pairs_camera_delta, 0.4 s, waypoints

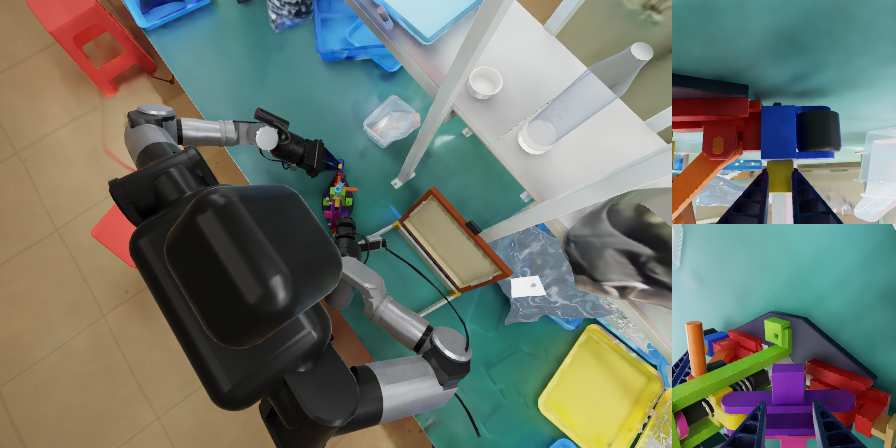R 26 -10 986, 9 -53 84, -5 84 53, 30. L 6 -193 1059, 76 22 61, 9 -97 23, 16. Camera 1044, 0 -23 -97

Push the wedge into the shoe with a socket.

R: position x=+0 y=+0 z=+0 rotation rx=+0.0 ry=-0.1 rz=+0.0 grip=-1 | L: position x=+1 y=+1 z=+2 rotation rx=+0.3 ry=+0.1 rz=-0.4 grip=-4
